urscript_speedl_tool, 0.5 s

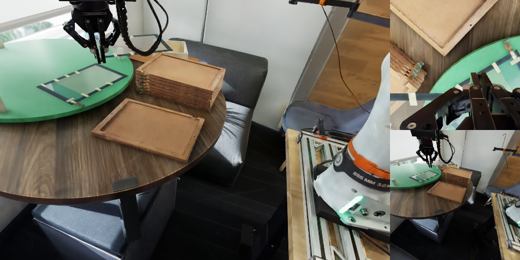R -209 246 539, 2 100 2, -89 3 -45, 8. Camera 391, 8 65 76, 99 -12 0

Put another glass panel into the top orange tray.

speedl(in_tool([-0.093, -0.175, -0.011, 0.00, -0.01, 1.17]), a=5)
rq_move(255)
